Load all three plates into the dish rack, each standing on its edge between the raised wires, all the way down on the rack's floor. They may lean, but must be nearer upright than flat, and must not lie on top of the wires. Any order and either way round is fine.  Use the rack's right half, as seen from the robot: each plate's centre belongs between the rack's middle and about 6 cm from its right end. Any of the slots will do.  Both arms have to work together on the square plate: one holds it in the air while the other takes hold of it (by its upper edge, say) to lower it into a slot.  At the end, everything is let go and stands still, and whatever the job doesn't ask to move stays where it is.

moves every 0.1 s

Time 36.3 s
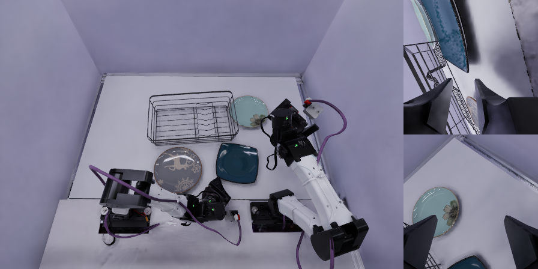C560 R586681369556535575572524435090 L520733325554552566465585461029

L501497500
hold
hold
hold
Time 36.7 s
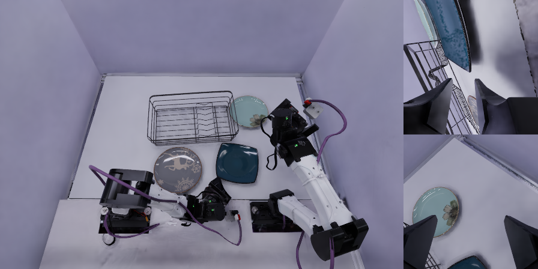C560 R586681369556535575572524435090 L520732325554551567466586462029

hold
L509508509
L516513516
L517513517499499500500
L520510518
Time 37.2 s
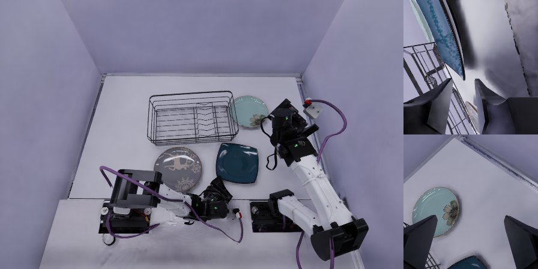C560 R586681369556535575572524435090 L521736328552552568464586463029

L522504515498500496500
L523504513498501495500
L520506513498502497500
L515504509498502497500
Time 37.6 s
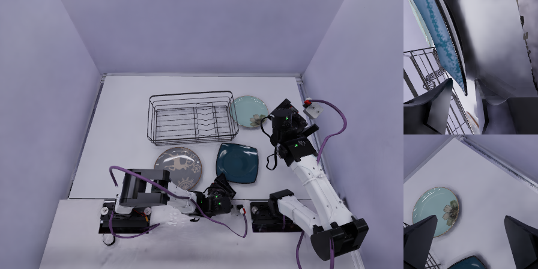C560 R586681369556535575572524435090 L525739332552551569465586463029

L515501508498502497500
L515499507497502497500
L515500508497502497500
L514501509497501498500
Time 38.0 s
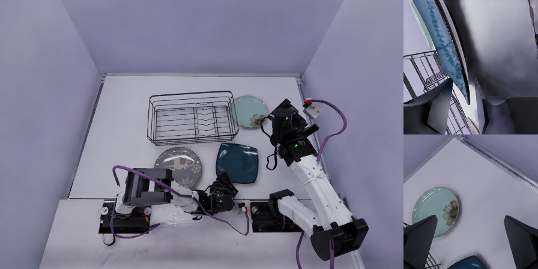C560 R586681369556535575572524435090 L528739334552550569466586463029

L513502509498501498500
L513502508498502498500
L511501506498502498500
L508501505497502499500
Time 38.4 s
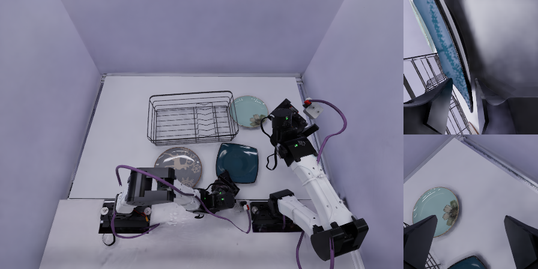C560 R586681369556535575572524435090 L529740336552550569467587463029

L507501503497502499500
L507501502497502499500
L506501502497502499500
L506501502497502499500
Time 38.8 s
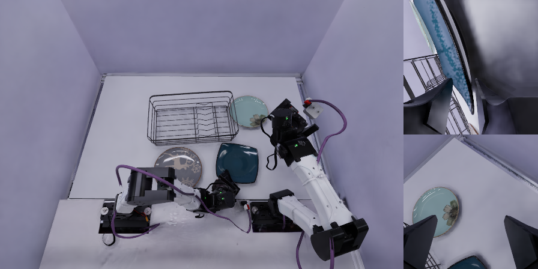C560 R586681369556535575572524435090 L530740336553550569467587463029

L505501502
L503501501
hold
hold
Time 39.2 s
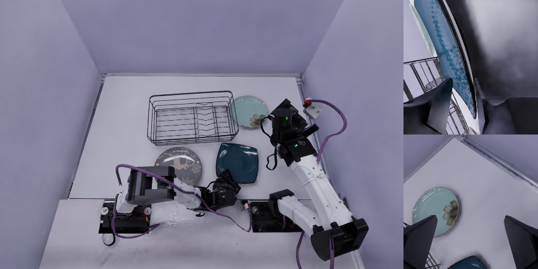C560 R586681369556535575572524435090 L531740337554551567467586462029

hold
R497501501498498500460 L500501500500500500471
R495501502497496500460 L500501500500500500471
R490502503494493501465 L499499500501499500481
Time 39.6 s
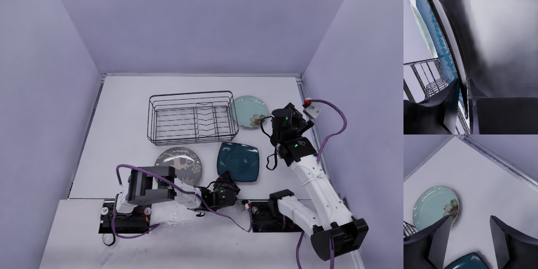C560 R585682369554536576573524436050 L532739336555550567467587462009

R487501504492490501493 L497501500500499501492
R480500505488485501500 L498493495501499500492
R474498506486481502500 L498485491502499499492
R469498505483477503500 L497472484504499497492
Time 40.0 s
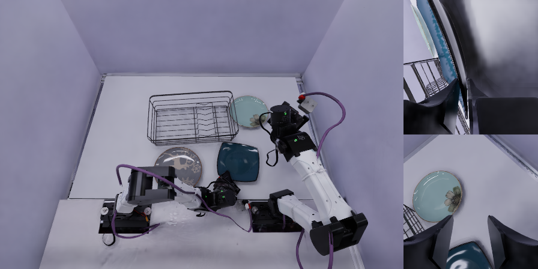C560 R580683371544546577580519443045 L531739336555550567467587462009

R465501504481474504500 L497459479506499496492
R464503501480473504500 L489457471508500497493
R464504499480473505500 L481459467509500498494
R462502495480472506500 L466462468513499501495
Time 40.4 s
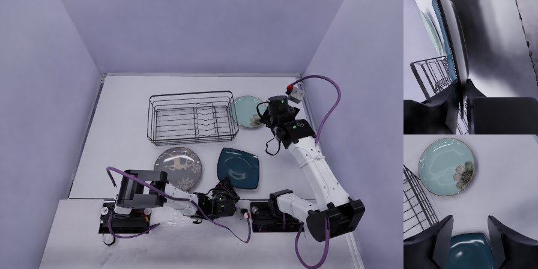C560 R570686373524563574591513460045 L530734326557550566463587467006

R460500494480471508500 L453461472517497503495
R454500491478468511500 L446451487520494502495
R449501488476465513500 L445442500523491501495
R446500484475463517500 L445434518524485497495
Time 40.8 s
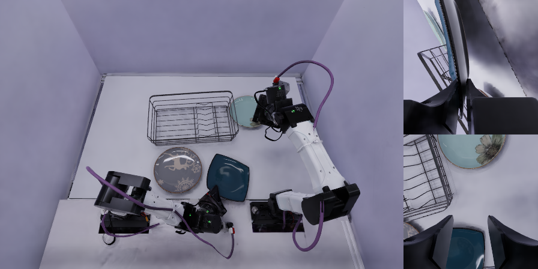C560 R560686373502576564597515479045 L518731317556551566452584476006

R444498481474462519500 L447427529526481494495
R445496477475463522500 L444428537525477491495
R446493475475465525500 L441433541524475491495
R447490474475467528500 L438441544519472486495
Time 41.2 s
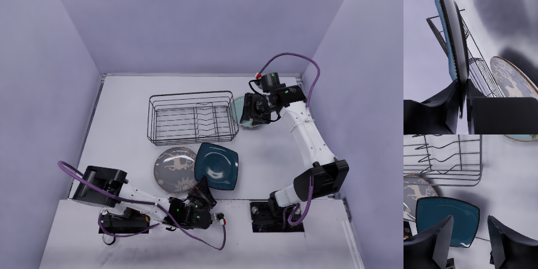C560 R544688371467587535594533507045 L504717325549540577455588483006

R448486474474469530500 L437446543516470483495
R453483476477473530500 L446452536511472477495
R459481476479477529500 L456456529508475472495
R467479478482482526500 L469460521505479468495
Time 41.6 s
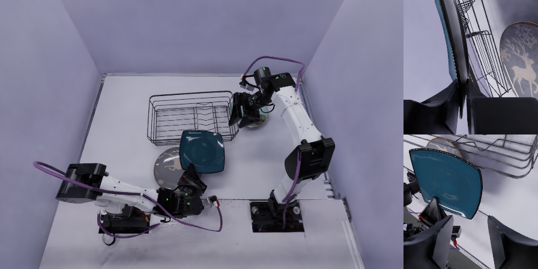C560 R532687367442581505581557516045 L493710335539533586470593478006

R471476481484486524500 L478463517502482466495
R476477485487489521500 L487462513501484464495
R480479487489491519500 L492462511500486464495
R484481489491493516500 L495464509501488468495
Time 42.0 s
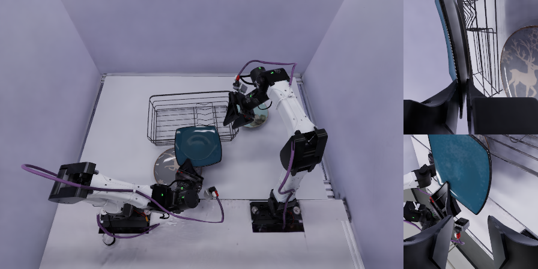C560 R526685365430571491570570515045 L490706338539529587492596472006

R487482491493494513500 L496466508501490471495
R490484492496496510500 L497469506502491476495
R493485494497497508500 L497472505503492480495
R495487494498498507500 L497474504504493484495
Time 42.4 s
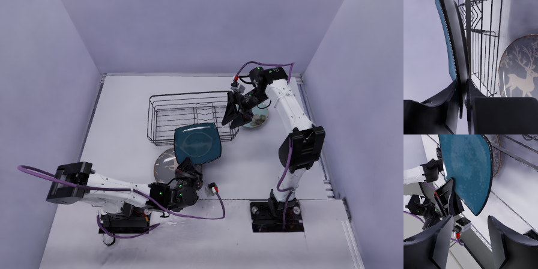C560 R525684365427567487566574514045 L490704338539527588502595469006

R495488495498498506500 L497475504504493485495
R495488495499498506500 L496475504504493486495
R496490496499498505500 L496475504504493487495
R498493497499499504500 L496476504504494487495
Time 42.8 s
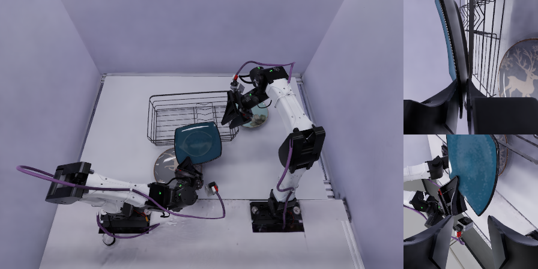C560 R524681364425564485563577515045 L491703338540526588505595469006

R499497498 L495479504504494489495
L495484504504494492495
L495491503503495496495
L497496502502497500495
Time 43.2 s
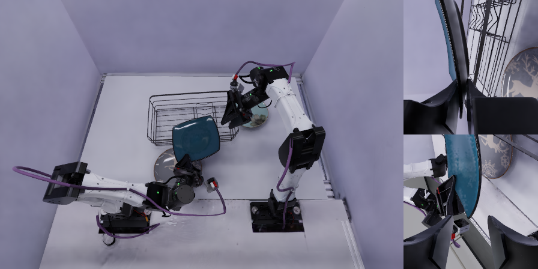C560 R523680363423562484560578515045 L490698339538519591518594473006

R500502501
R500502501
R500502501 L502502499500501503495
R501502501 L502503499
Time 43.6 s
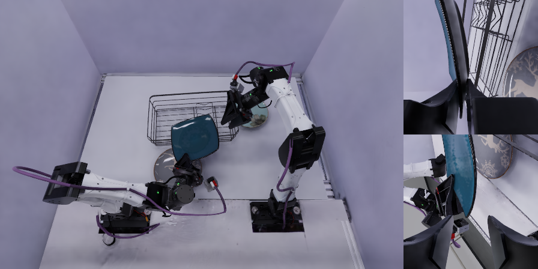C560 R523680363423562484560578515045 L489697340537518591518595474006

L502503499
L502503499
L502503499
L502502499
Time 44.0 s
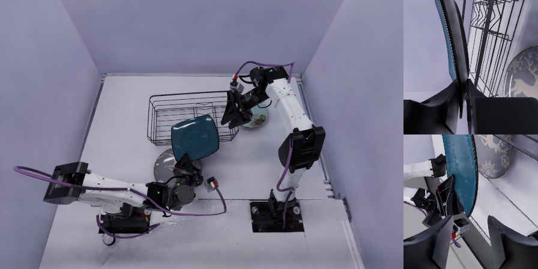C560 R523680363423562484560578515045 L489698340536519591517595474006

hold
hold
hold
hold
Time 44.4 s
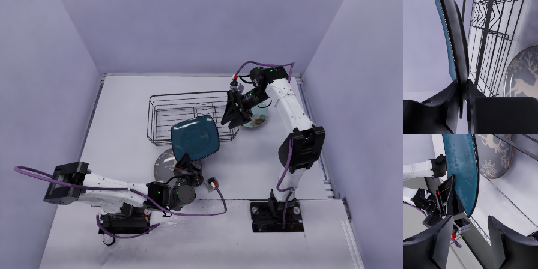C560 R523680363423562484560578515045 L489698340536519591517595474006

hold
R492513499496500502500
R485522498494500504500
R485522499494500505500
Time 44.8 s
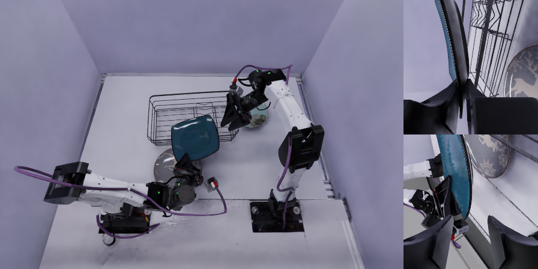C560 R523685363424562482561579511045 L489698340536519591516595474006

R480516499496500506500
R477509499498499507500
R476508497498499506500
R480504497498500505500
